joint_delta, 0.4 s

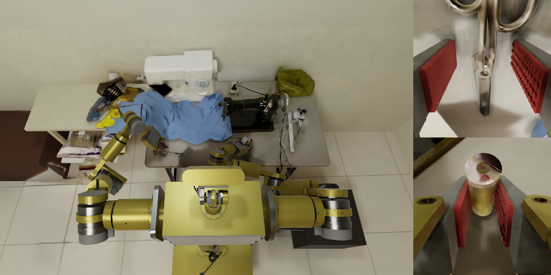R joints -72 110 -166 78 -31 -124 -72, 462 -218 51, 48 -54 -69, -74 -67 1, 18. L joints -118 -74 128 -103 -47 104 -129, 433 260 22, -6 -31 -95, 98 -19 0, 44. Camera -168 13 1335, 46 0 -89, -1 -100 -1

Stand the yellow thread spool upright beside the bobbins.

R466522508464457539487487 L500500500500500500500499
